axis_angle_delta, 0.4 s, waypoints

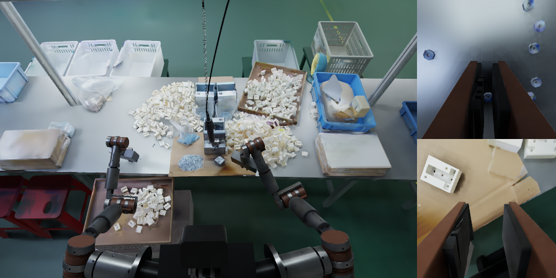R 528 -209 74, 22 -13 -97, -52 -85 -1, 21. L 632 467 6, 19 -7 -98, -31 -95 1, 6. Camera -118 -21 1311, 56 1 -83, -1 -100 -2

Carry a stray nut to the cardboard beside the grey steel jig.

right position: 0.0 0.0 0.0; gripper: 1.9
left position: -0.1 -0.2 1.6; rotation: 0.17 0.39 -0.90 0.1; gripper: 0.2
